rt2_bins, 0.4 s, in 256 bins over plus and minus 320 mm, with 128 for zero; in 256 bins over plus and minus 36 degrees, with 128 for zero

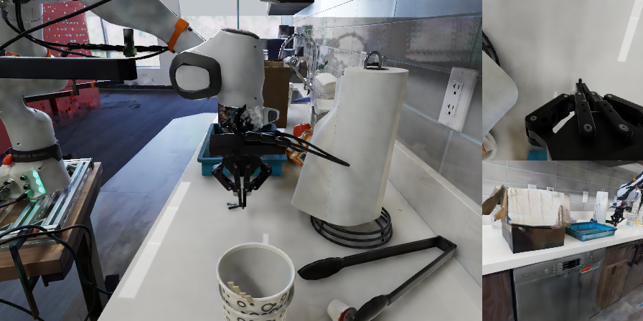R 530 -412 39, 2 -1 -100, -97 24 -2, 5. Camera 383 -968 380, 23 89 -39, 97 -25 0

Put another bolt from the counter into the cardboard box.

0 134 152 144 131 123 129 255
